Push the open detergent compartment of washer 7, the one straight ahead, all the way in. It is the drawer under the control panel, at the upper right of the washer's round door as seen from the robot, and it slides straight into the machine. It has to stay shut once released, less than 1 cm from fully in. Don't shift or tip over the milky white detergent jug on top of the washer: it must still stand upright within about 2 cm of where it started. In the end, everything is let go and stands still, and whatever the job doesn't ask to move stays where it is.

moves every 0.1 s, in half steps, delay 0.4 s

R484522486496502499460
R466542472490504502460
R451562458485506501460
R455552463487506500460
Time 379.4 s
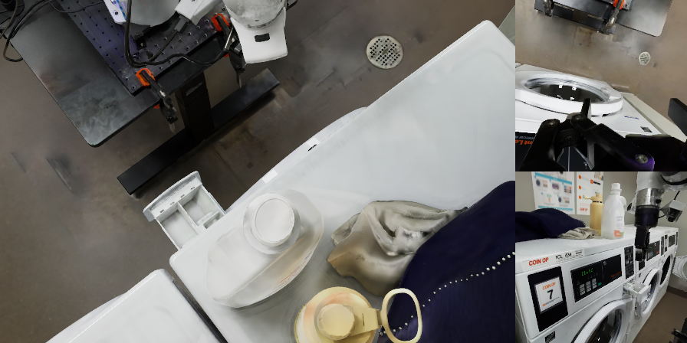C574 R498773386507597522558478579088e415688461

R450552461487506498460
R446552458483504500460
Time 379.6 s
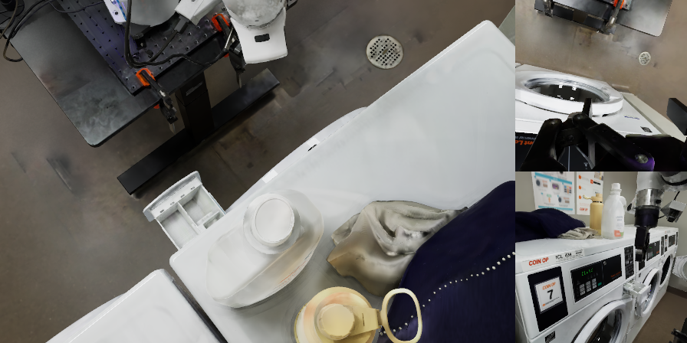C574 R498774386507597521558479579081e415688461

R438560452480504499460
R449546465485504499460
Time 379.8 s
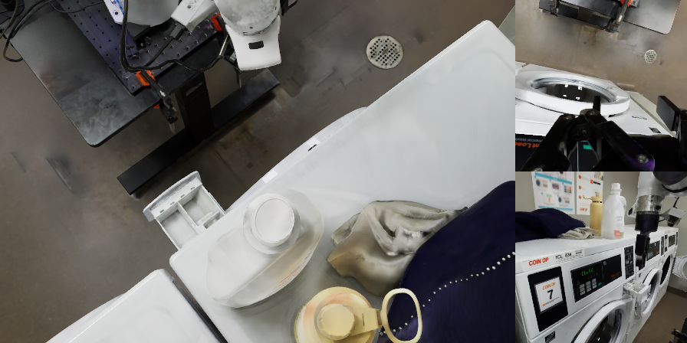C574 R495778383507598519560481578063e415688461

R448548468485504499468
R444550463482504498477
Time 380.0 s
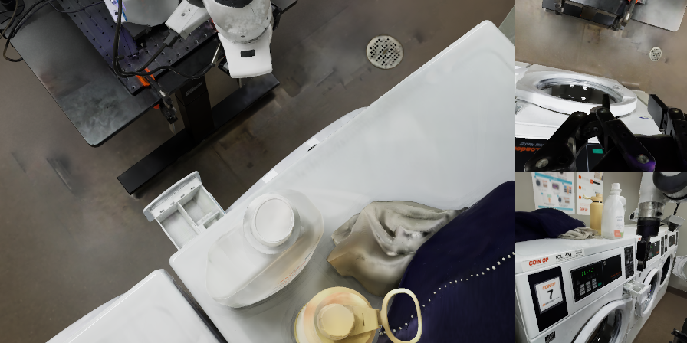C574 R493782380507598516561483577045e415688461

R438556457480504499486
R448544468485502499500
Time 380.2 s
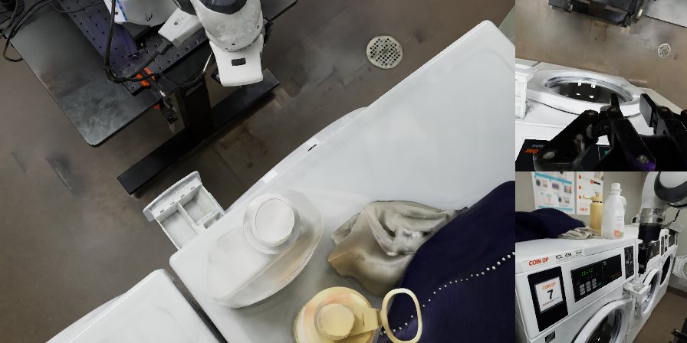C574 R489787377507599512563486577027e415688461

R448546468485502499500
R448550461483504500500
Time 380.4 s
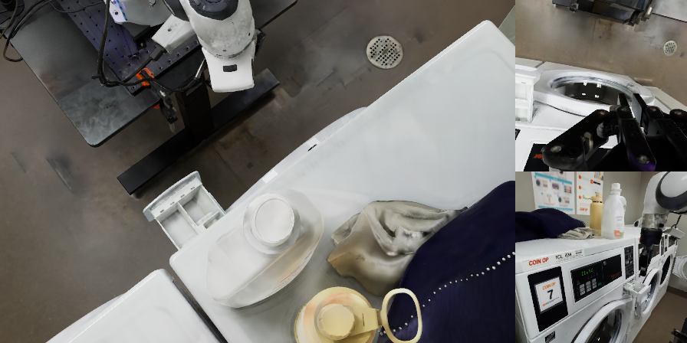C574 R486791375507599510564488576009e415688462

R439560454481504500500
R449548463485502501500
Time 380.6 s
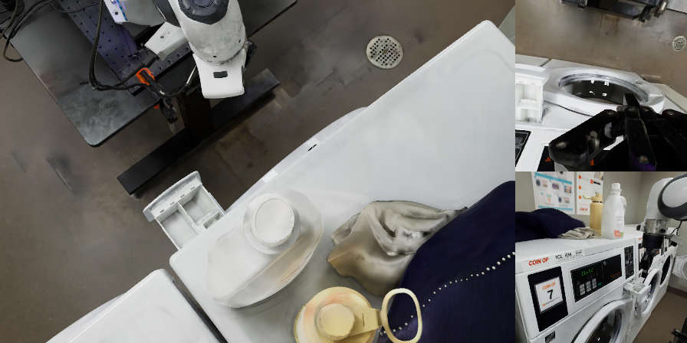C574 R483795372507600506565491575000e415688462

R449552463485502501500
R448554457485504501500
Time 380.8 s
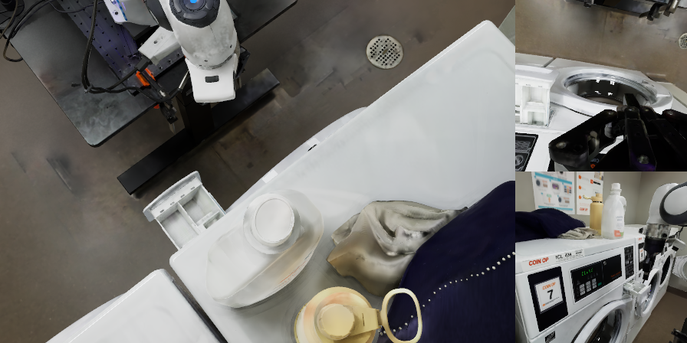C574 R480798370507600503566493575000e416688462

R442564451484504502500
R450550463487502500500
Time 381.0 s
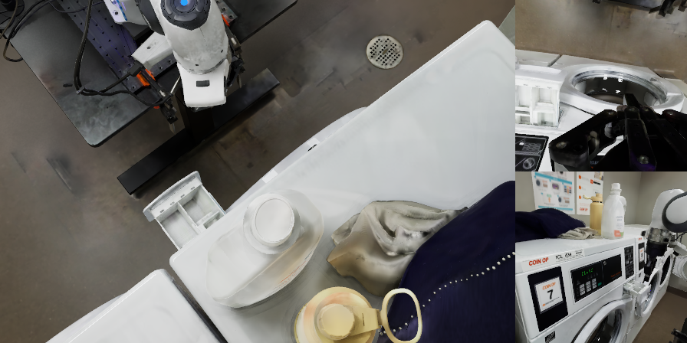C574 R476802367507600498568496574000e416688462

R448554461486502503500
R446556458485502501500
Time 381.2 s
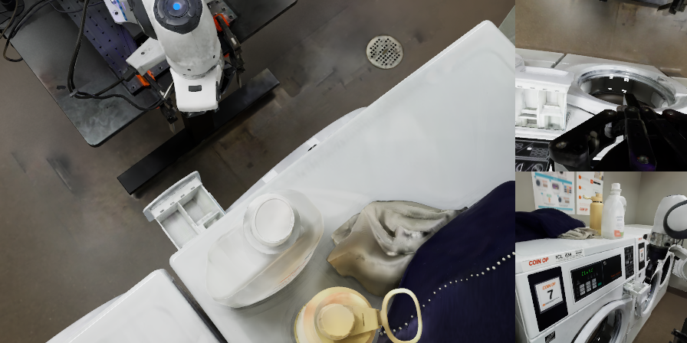C574 R473806364507600495569499573000e417687461

R440564451484504502500
R450552463488502502500
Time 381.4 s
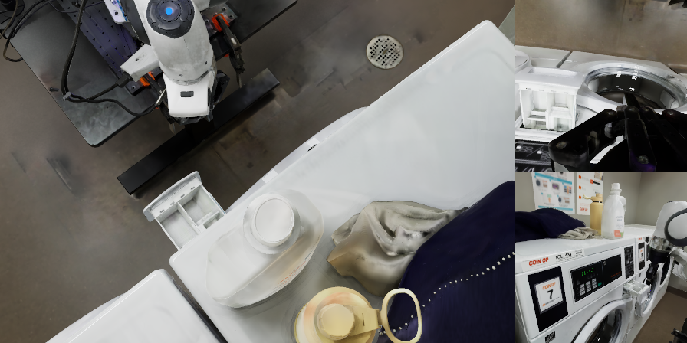C574 R471809362507599492570501572000e418687460

R448554461486504503500
R446556458486504503500
